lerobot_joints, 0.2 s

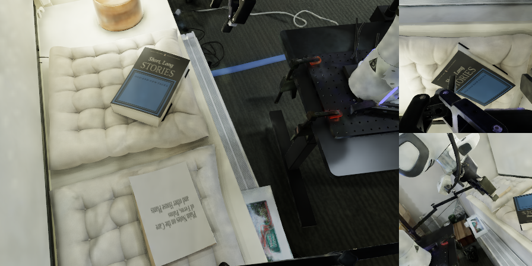R joints 7 -24 -18 -154 -4 152 -18, 469 -71 266, 36 7 -93, -17 98 0, 78. Camera 589 486 749, -6 -47 -88, -99 13 0
{"j1.pos": 6.6, "j2.pos": -23.5, "j3.pos": -17.6, "j4.pos": -153.8, "j5.pos": -3.9, "j6.pos": 152.2, "j7.pos": -18.4, "grip.pos": 77}

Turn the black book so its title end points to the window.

{"j1.pos": 17.5, "j2.pos": -13.0, "j3.pos": -24.8, "j4.pos": -147.0, "j5.pos": 7.9, "j6.pos": 159.7, "j7.pos": -32.6, "grip.pos": 77}
